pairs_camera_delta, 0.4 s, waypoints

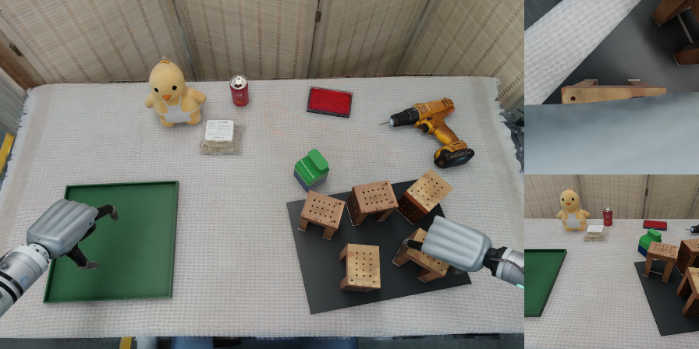R 367 172 782, -10 56 82, -82 -52 25, 87, tips -23 76 141, -27 150 150, -37 81 95, -41 87 70, -53 92 57. L -316 131 719, 35 45 82, 23 -89 39, 86, tips 0 74 139, 12 150 148, 23 82 97, 37 84 82, 59 86 88. Camera 902, -2 -41 -91

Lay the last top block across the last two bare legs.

R: position x=+0 y=-9 z=-21 grip=+16 thumb thumb_x=-1 thumb_y=-7 thumb_z=+3 index index_x=+2 index_y=+6 index_z=-1 | L: position x=+0 y=+0 z=+0 rotation rx=+0.1 ry=+0.1 rz=+0.0 grip=+3 thumb thumb_x=+0 thumb_y=+0 thumb_z=+0 index index_x=+0 index_y=-1 index_z=+0
